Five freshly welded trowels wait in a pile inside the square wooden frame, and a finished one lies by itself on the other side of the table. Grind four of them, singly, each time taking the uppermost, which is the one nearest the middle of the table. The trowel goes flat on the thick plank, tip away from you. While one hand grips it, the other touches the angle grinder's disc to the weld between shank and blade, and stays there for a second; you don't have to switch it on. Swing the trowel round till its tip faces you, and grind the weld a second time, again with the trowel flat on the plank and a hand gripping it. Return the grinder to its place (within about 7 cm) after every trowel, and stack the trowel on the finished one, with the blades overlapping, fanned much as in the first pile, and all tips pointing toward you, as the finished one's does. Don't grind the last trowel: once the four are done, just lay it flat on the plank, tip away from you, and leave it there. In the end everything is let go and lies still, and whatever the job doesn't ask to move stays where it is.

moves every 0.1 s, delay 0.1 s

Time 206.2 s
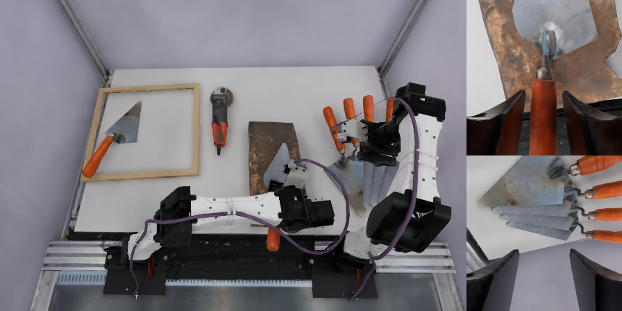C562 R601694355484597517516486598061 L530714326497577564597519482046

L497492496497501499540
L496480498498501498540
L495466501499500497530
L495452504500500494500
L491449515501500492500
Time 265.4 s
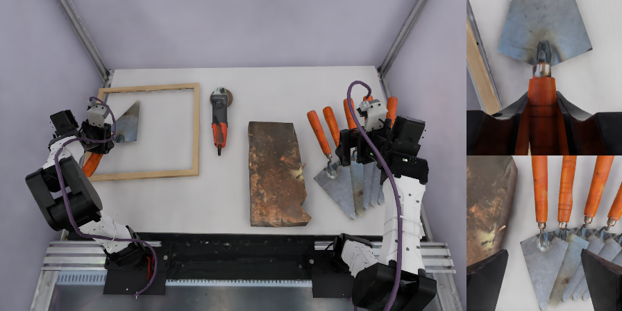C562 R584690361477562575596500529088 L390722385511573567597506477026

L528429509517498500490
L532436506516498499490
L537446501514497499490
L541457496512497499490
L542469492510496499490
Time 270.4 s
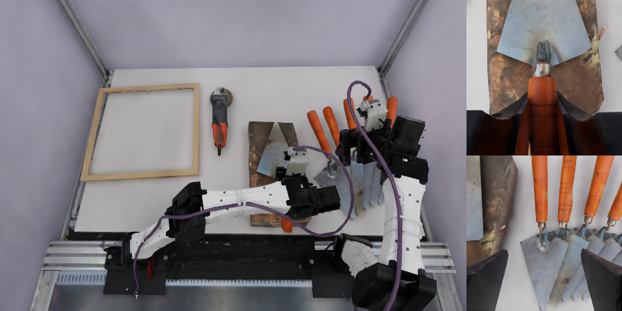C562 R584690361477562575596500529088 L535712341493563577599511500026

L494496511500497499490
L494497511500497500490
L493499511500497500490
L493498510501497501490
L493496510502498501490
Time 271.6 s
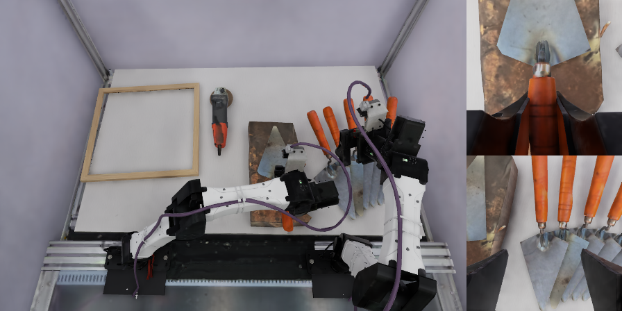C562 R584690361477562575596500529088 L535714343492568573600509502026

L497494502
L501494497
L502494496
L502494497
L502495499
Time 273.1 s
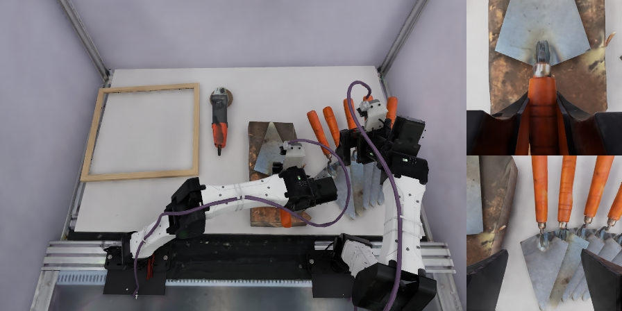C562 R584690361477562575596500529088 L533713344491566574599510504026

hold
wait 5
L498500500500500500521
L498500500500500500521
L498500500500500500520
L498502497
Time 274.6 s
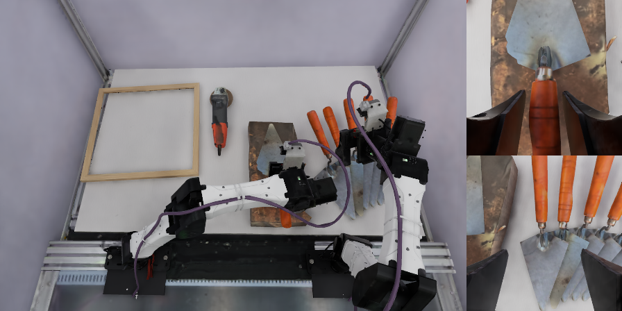C562 R584690361477562575596500529088 L533713345490564576599511504052

L500464497500500494530
L500454497501500493500
L493452499500502493500
L485454500500504494500
L473464502499506496500
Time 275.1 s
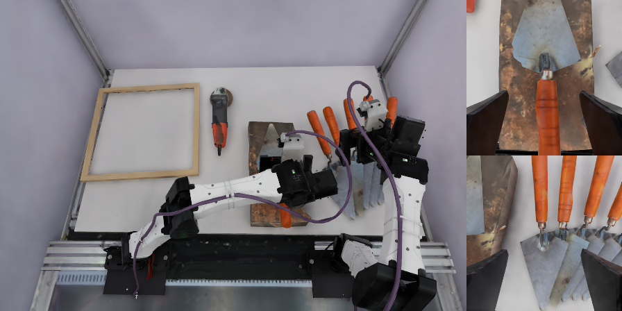C562 R584690361477562575596500529088 L532700345495564577600503504087

L466475504497508498500
L464487507496509500500
L467493512496509500500
L469497513496510500500
L471497511495511500500
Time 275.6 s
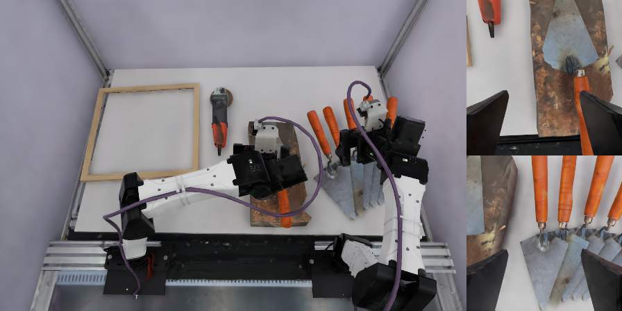C562 R584690361477562575596500529088 L515688346502565576600502495087

L472496510495511499500
L474494510495511499500
L485498508496509499500
L488500507496509500500
L492504506497509501500
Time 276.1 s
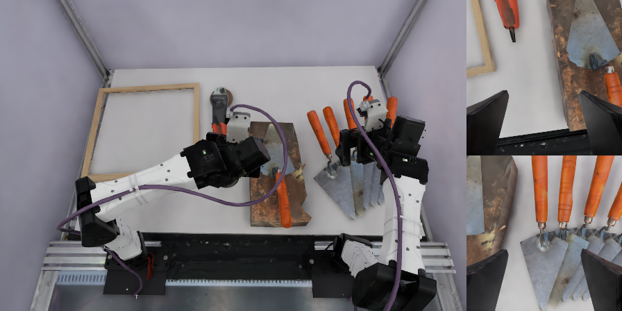C562 R584690361477562575596500529088 L501683349510568573599500486087

L490506506496508502500
L491504507497507501500
L495501507497506499500
L497503506497505499500
L499504505497504499500
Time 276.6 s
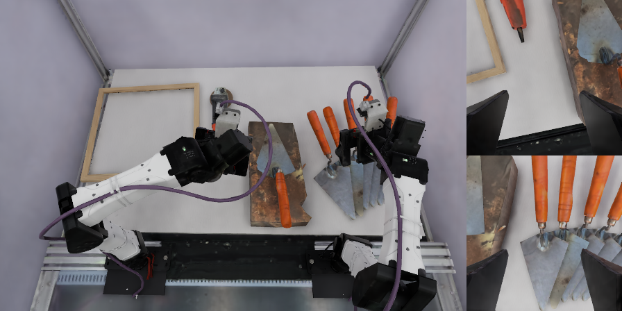C562 R584690361477562575596500529088 L494682350514569571598502479087

L501505505497504500500
L501505505498504500500
L500505505498503500500
L501505505498503499500
L504505505498502499500
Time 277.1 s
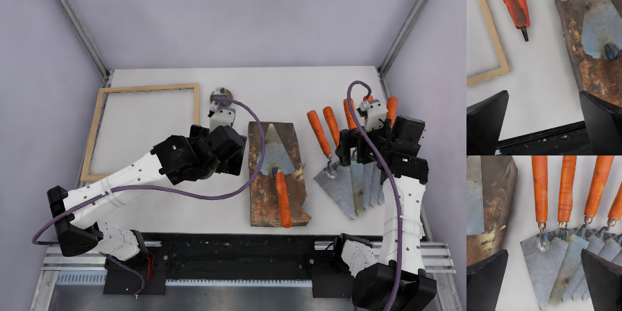C562 R584690361477562575596500529088 L490681350515570569597503476087

L507506505
L509507505
L509507505
L509507505
L508507505
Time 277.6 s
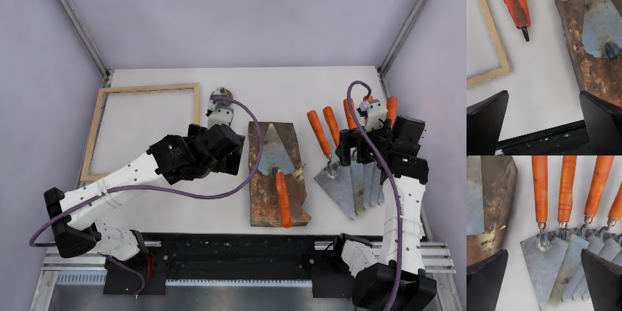C562 R584690361477562575596500529088 L490681350517570569597502475087

L507507504
L505507503
L503505501
hold
hold
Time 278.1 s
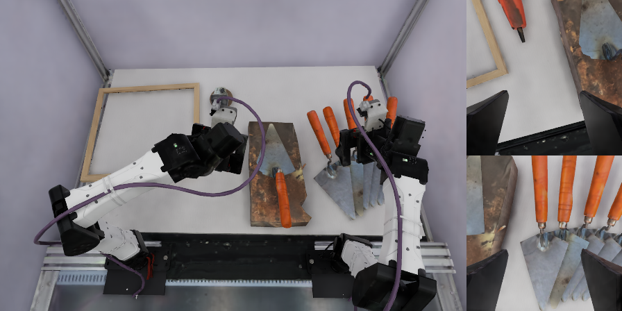C562 R584690361477562575596500529088 L492683351517571568597501474087

hold
hold
hold
hold
hold
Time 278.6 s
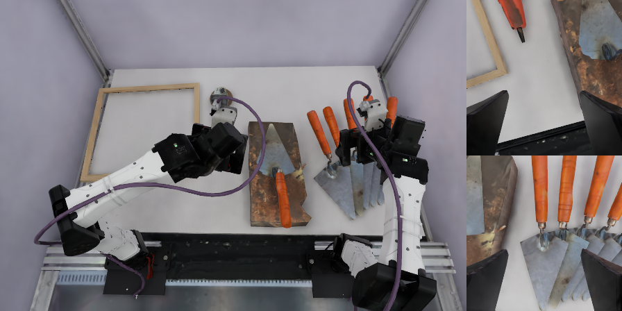C562 R584690361477562575596500529088 L492683351517571568597501474087

hold
hold
hold
hold
hold
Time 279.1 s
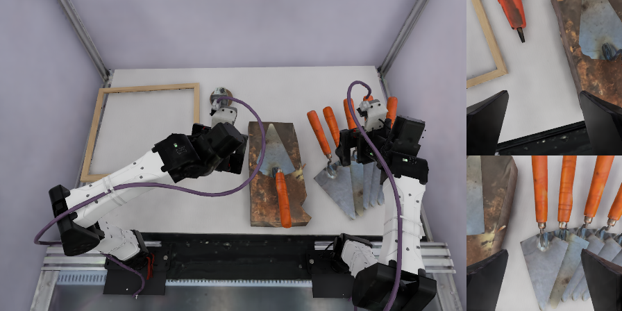C562 R584690361477562575596500529088 L492683351517571568597501474087

hold
hold
hold
hold
hold
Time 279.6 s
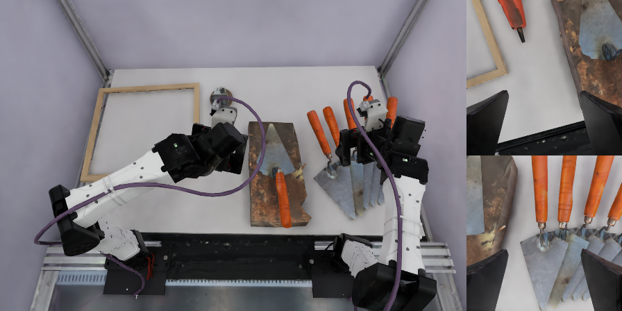C562 R584690361477562575596500529088 L492683351517571568597501474087

done
